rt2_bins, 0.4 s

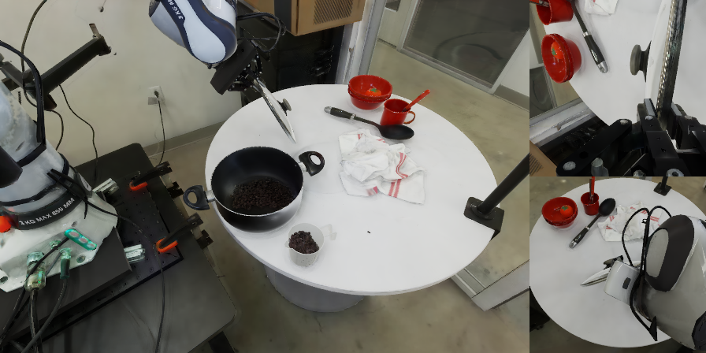R 552 145 222, 66 -6 -75, -73 20 -65, 14. Camera 158 -479 634, 36 57 -74, 82 -57 -4

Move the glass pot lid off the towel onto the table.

0 126 133 121 127 128 136 255
